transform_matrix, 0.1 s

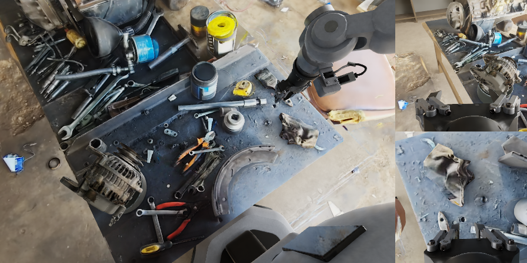R 378 -298 75, 6 0 -100, 25 97 2, 29. L 296 451 276, 77 -31 -56, -38 -93 0, 90. Camera 211 124 766, 30 -20 -93, -55 -83 1
right matrix: -0.967 0.249 0.061 0.378 0.250 0.968 0.003 -0.298 -0.058 0.018 -0.998 0.075; gripper: 0.029
left matrix: 0.517 -0.378 0.767 0.296 -0.212 -0.926 -0.313 0.451 0.829 -0.001 -0.559 0.276; gripper: 0.090

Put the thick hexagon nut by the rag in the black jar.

right matrix: -0.918 0.398 0.003 0.352 0.398 0.918 0.002 -0.252 -0.002 0.003 -1.000 0.056; gripper: 0.027
